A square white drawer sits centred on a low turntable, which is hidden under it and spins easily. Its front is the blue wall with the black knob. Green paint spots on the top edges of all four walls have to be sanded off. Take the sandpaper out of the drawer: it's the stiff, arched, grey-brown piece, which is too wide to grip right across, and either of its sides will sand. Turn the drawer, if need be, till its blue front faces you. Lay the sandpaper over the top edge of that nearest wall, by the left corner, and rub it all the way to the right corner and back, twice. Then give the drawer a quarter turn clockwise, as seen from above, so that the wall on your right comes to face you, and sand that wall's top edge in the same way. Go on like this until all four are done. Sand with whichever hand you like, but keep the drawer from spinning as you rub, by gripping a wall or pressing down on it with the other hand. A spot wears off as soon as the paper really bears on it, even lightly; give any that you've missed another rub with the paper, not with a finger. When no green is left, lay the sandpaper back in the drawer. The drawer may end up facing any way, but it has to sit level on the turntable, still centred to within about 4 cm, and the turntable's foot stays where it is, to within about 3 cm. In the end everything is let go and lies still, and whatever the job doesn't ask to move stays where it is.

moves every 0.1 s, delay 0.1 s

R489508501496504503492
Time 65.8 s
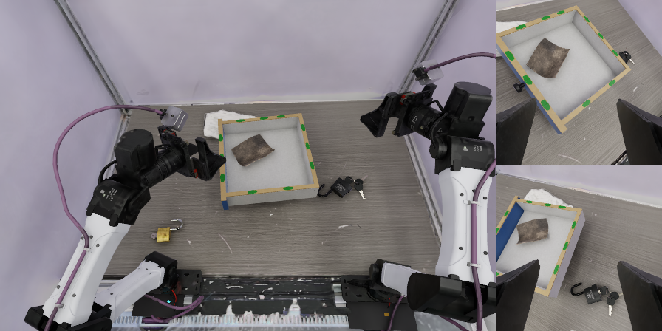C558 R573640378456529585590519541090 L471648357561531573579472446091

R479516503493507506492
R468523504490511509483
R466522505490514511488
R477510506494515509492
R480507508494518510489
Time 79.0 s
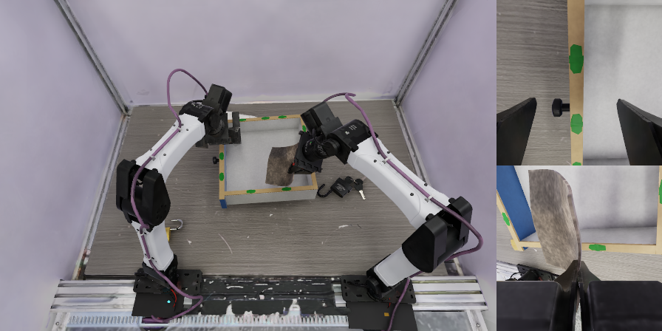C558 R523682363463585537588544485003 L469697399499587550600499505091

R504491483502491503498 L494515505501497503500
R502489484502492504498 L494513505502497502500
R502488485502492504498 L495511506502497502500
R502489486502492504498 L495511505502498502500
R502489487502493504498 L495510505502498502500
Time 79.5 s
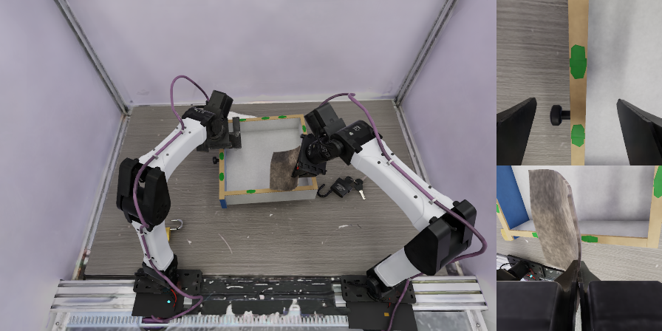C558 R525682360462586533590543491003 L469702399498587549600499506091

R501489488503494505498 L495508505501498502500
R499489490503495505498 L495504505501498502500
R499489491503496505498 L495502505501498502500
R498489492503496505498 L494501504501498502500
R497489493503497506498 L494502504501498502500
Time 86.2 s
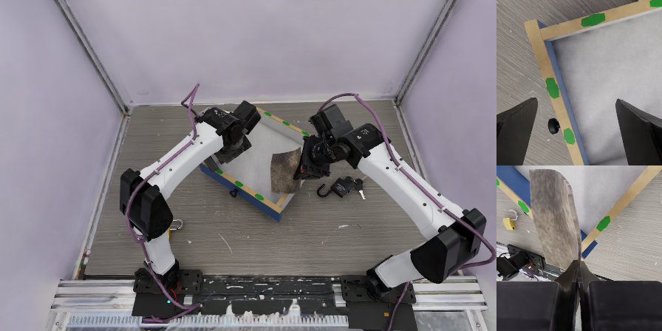C558 R525680357457584533589546497003 L474689381470583546581497559088

L516493539502534497500
L517495540502534497500
L518496541502534497500
L518497541502534497500
L517496541503535497500
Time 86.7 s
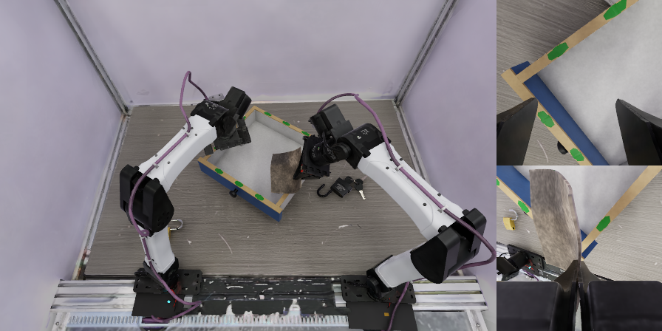C558 R525680357457584533589546497003 L475689392485585551596500529088

L517496540504535497500
L517495540504535497500
L518495541504535496500
L518495541504535496500
L517496540504535496500
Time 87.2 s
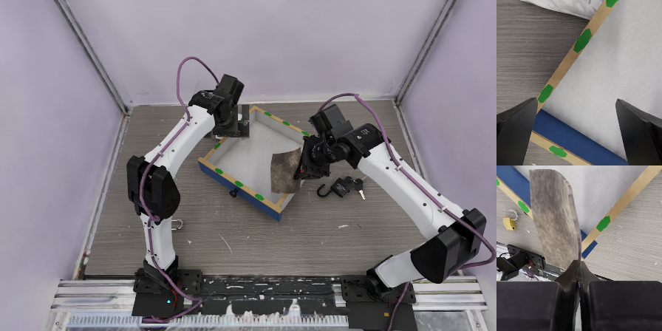C558 R525680357457584533589546497003 L476690403501586551600502495088

L516496539504535496500
L516497538504535496500
L514499535503536497500
L512509528502532497500
L511516521501528497500
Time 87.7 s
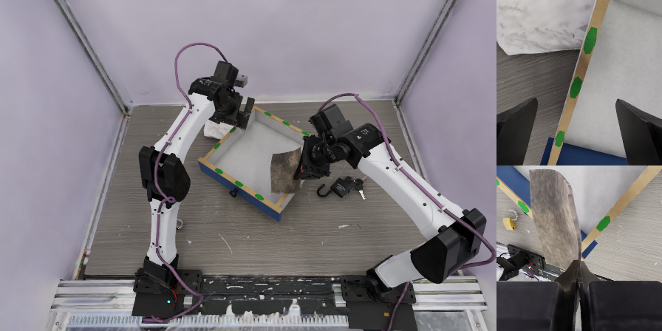C558 R525680357457584533589546497003 L479692417517586548593503463088

L510520514500523497500
L510515512501517496500
L510510511503512494500
L509505510504508494500
L508504509504506493500
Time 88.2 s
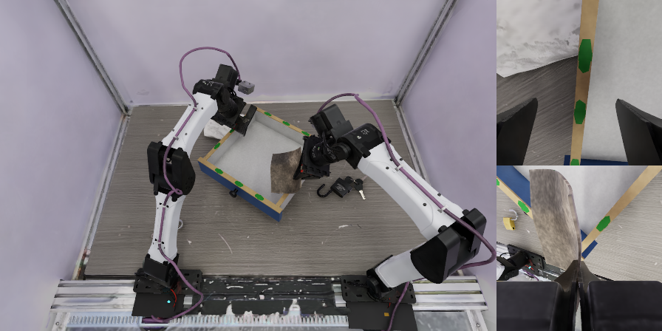C558 R525680357457584533589546497003 L479701419522589539584503446088

L508503510504505493500
L508502510505505493500
L508501511505504493500
L508502510505504493500
L508497510505504492500
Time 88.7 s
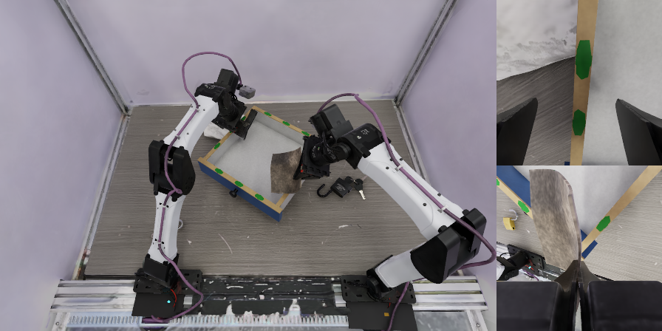C558 R525680357457584533589546497003 L479706419522590538584503445088

L508495511505504492500
L508492511506504492500
L508491511506504492500
L508491510506504492500
L507491509505504493500
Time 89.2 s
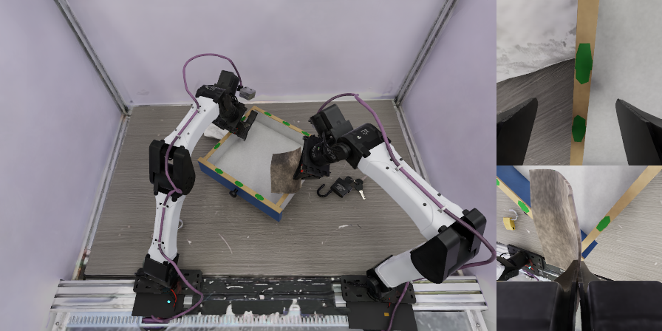C558 R525680357457584533589546497003 L480707419523590538583502445088

L506490508505504493500
L506487508505503494500
L506488505504502496500
L504489502503501498500
L503490500
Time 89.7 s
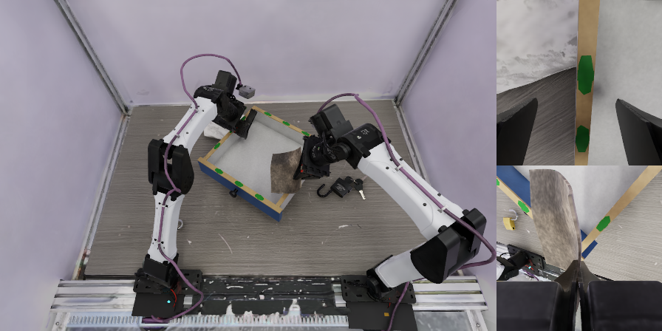C558 R525680357457584533589546497003 L481708421529587539582499443088

L501491499
L501494499
L501498499
hold
L500503499
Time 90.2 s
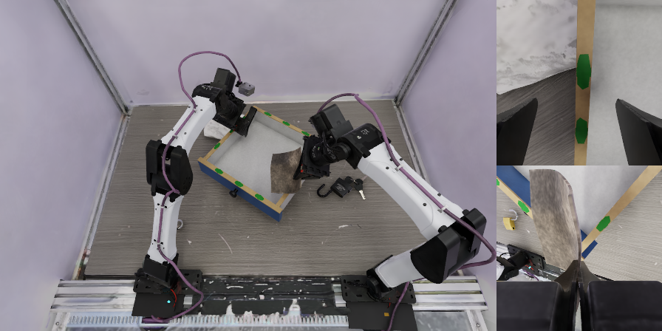C558 R525680357457584533589546497003 L481705422530586541582499442088

L500503500
L499503500
L499502500
L499502500
L499502500
L499502500
L499502500
L499502500
L499502500
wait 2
L500502500
R486502501499500501498 L500502500500500500460
R471504501 L500503500500500500460
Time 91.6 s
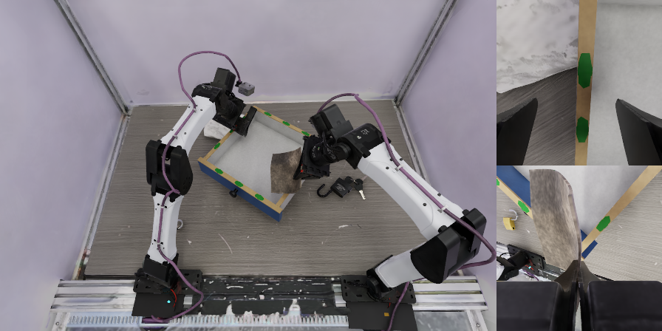C558 R525680357457584533589546497003 L481704422529586541582500443083

R458506503499500502498 L497503498500495500460
R450507505 L494503496500489500460
R454505508501502504498 L493503494500486500460
R455503511502503504498 L491498492501483499470
R453502511502503504498 L486493494503479499487
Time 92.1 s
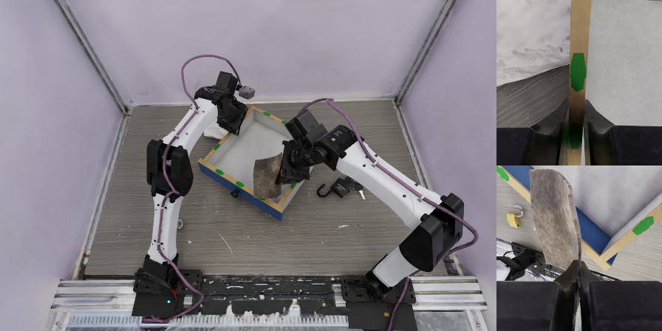C558 R511683355456585529589546497003 L480707419526588540585500447014

R454501511502503504498 L487493494503478498487
R452503510502503504498 L486493492503475497487
R455504509502503504498 L486493491504475497490
R457503509502503504498 L486493492505475497490
R468501508502502503498 L490493497505479497490
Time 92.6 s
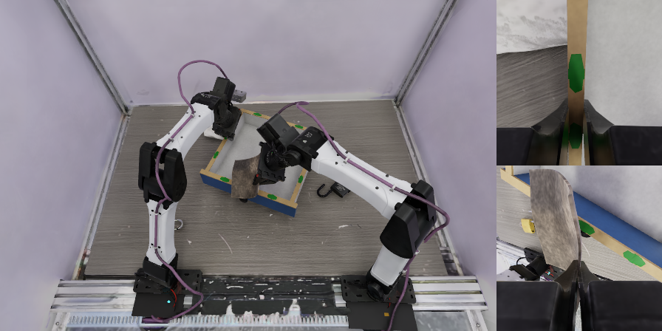C558 R495685356455584529587548496003 L475707413516589543593501464013

R477504507503502504498 L490493496505480497490
R484505507504502505498 L490493494506481498490
R486507506505501506498 L489493491506480498490
R488512503504501505498 L490493493506482498490
R490511501503500504498 L491493496506484498490
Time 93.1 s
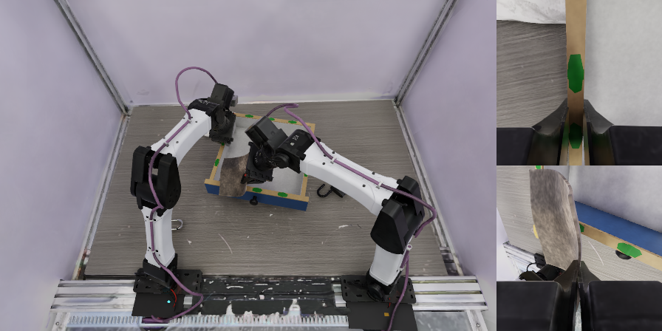C558 R488687358451582531585552496003 L472707408508589545598501481013

R492505501503500504498 L493493500506488498490
R494500502503500504498 L494493500506490499490
R496500500503500503498 L494493500506491499490
R497500499 L494493499506492499490
R498500498 L493493498506492499490
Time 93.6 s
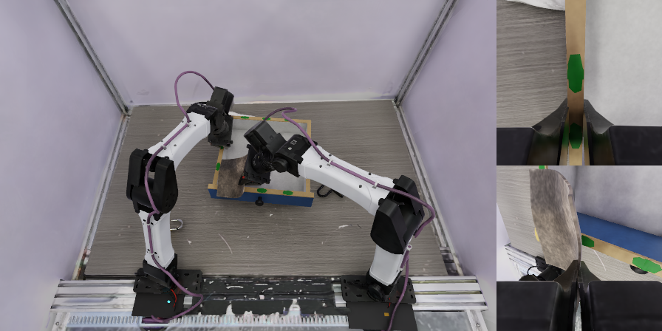C558 R486690359450580532584554496003 L470707405504589545599501489013

R499499498 L494493499506493499490
R499498498 L494493501506494500490
R500495499 L496493503506496500490
R500493500 L497493504505497500490
R500495501 L497493504505497500490
